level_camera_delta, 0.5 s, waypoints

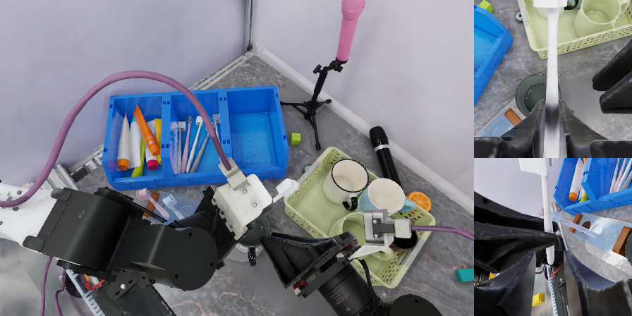R 60 467 107, -56 7 83, 54 78 30, 27. L 18 478 136, 74 47 47, 53 1 -84, 10. Camera 767, 0 89 46, 100 0 0

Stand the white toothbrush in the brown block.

R500500500500500500502 L491509492500504502490
